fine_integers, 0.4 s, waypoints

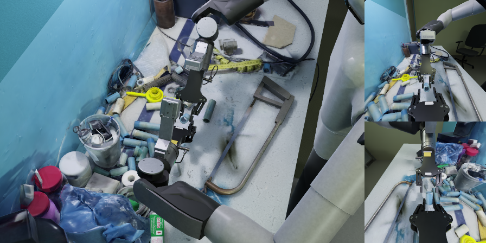R 420 36 111, -3 81 -58, 100 3 0, 22. L 419 77 132, 4 -91 -40, -100 -5 1, 44. Camera 193 732 1090, 19 -56 -81, -95 -32 0
42036,3631,11106,-16199,-16724,-8336,2170,41933,7717,13173,15514,-14746,10014,4381

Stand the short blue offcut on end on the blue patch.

42014,3610,11106,-16189,-16732,-8331,1190,41928,6239,12640,15459,-14766,10024,4384
